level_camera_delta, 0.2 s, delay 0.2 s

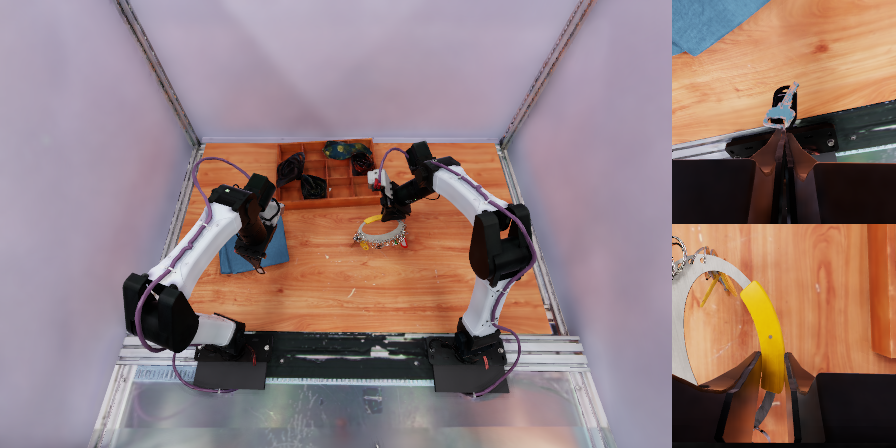R 126 829 518, -71 70 -1, 0 2 100, 18. L -213 795 357, 2 100 6, 95 0 -31, 2. Camera 944, -1 86 51, 100 1 0

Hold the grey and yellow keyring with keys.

R502484481503544495482 L530501518517503490498
